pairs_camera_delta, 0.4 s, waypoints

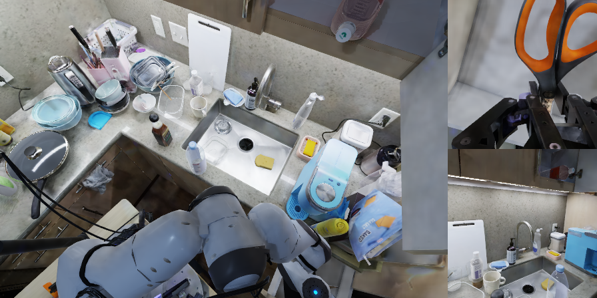R 368 571 851, 33 51 79, 7 -85 52, 24. Camera 971, 1 -45 -89

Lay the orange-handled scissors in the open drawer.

position x=+9 y=+43 z=+68 rotation rx=-0.7 ry=+1.9 rz=+0.4 grip=-24
